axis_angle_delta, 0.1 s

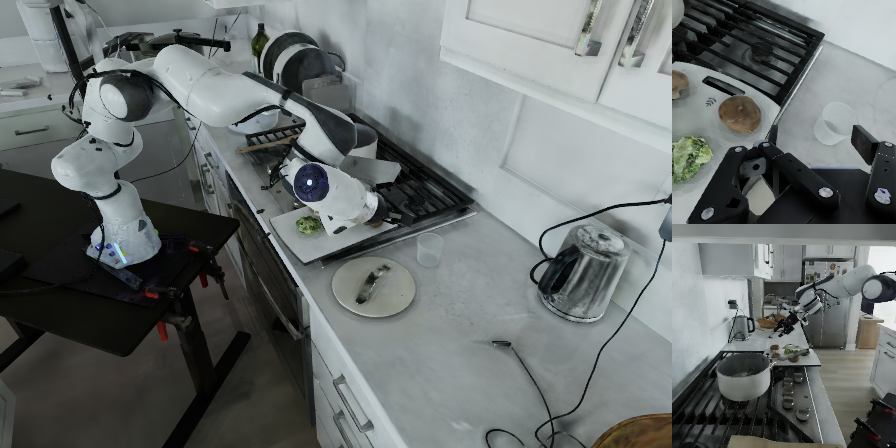R 783 69 135, 33 70 -64, 94 -31 16, 76. Camera 905 -755 744, -25 76 -61, 95 31 0

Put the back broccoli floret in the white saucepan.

position: -1.3 0.4 1.0; rotation: -0.49 -0.27 0.83 15.2; gripper: 6.8
